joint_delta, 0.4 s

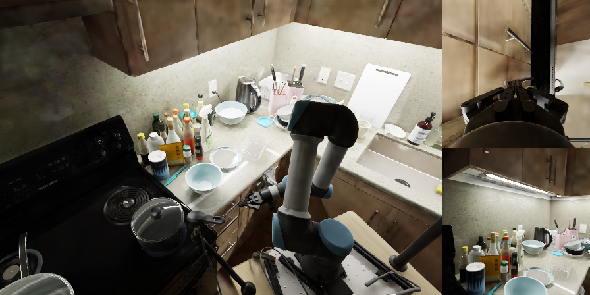R joints -220 -47 134 -115 -31 25, 410 109 -79, 21 95 -24, -98 21 0, 1. Camera -192 521 920, 69 -33 -65, -43 -90 0

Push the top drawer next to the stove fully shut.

R463481514528466472499
